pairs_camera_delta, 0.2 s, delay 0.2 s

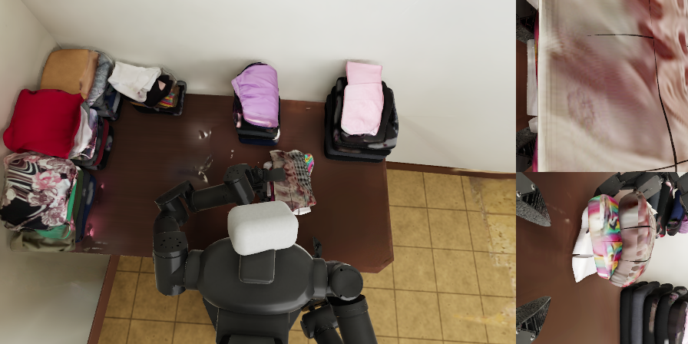R 180 258 1233, 4 -73 68, 100 5 0, 92. L 59 79 1330, 41 28 87, 4 95 -32, 92. Camera 1294, 1 -32 -95

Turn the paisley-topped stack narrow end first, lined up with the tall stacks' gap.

R: position x=+4 y=+6 z=-1 rotation rx=-0.5 ry=+0.3 rz=+0.8 | L: position x=+19 y=+1 z=-2 rotation rx=-0.6 ry=+0.7 rz=+1.9
